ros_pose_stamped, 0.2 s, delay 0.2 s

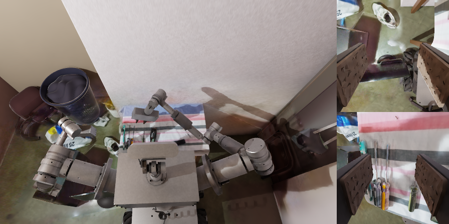R 389 130 119, 12 37 -92, 1 -93 -37, 43. L 286 443 143, 17 0 -99, -2 -100 0, 50. Camera -191 -49 1241, 50 -1 -87, -3 -100 -1
right_pose: {position: {x: 0.3887, y: 0.1299, z: 0.1189}, orientation: {x: -0.980, y: 0.008, z: -0.061, w: 0.187}}
right_gripper: {position: 0.0425}
left_pose: {position: {x: 0.2859, y: 0.4429, z: 0.1429}, orientation: {x: 0.996, y: -0.009, z: 0.086, w: 0.002}}
left_gripper: {position: 0.0500}

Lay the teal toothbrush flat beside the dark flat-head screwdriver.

right_pose: {position: {x: 0.4260, y: 0.0429, z: 0.1393}, orientation: {x: -0.986, y: 0.004, z: -0.057, w: 0.156}}
right_gripper: {position: 0.0496}
left_pose: {position: {x: 0.2860, y: 0.4429, z: 0.1430}, orientation: {x: 0.996, y: -0.008, z: 0.086, w: 0.002}}
left_gripper: {position: 0.0494}
